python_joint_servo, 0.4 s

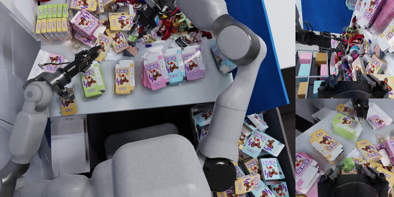R joints -130 -66 73 56 71 27 -76, 556 -68 142, -24 56 -79, 84 53 12, 33. L joints 44 -37 -10 -112 21 -22 32, 521 80 169, 54 -79 -28, -24 18 -95, 25. Camera 109 -29 1145, 17 -4 -98, -21 -98 0
right.servo_j([-2.273, -1.157, 1.269, 0.981, 1.241, 0.470, -1.330])
right.gripper.move(0.033)
left.servo_j([0.762, -0.647, -0.176, -1.955, 0.365, -0.389, 0.556])
left.gripper.move(0.025)

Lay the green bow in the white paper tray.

right.servo_j([-2.283, -1.170, 1.286, 0.994, 1.307, 0.458, -1.299])
right.gripper.move(0.025)
left.servo_j([0.587, -0.673, -0.074, -2.013, 0.517, -0.423, 0.703])
left.gripper.move(0.024)
